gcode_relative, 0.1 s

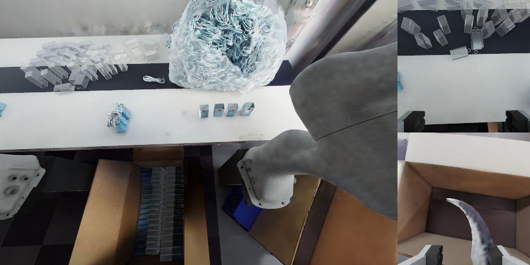R -162 -879 117, -8 -7 -99, -83 55 3, 40. L 327 467 326, 0 -1 -100, -2 -100 1, 78. Camera -76 -224 523, 41 -1 -91, -4 -100 0

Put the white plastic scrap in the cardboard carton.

T1 G91 G1 X-6.1 Y0.7 Z-1.3 A-0.3 B-0.1 C-1.2 S35.7
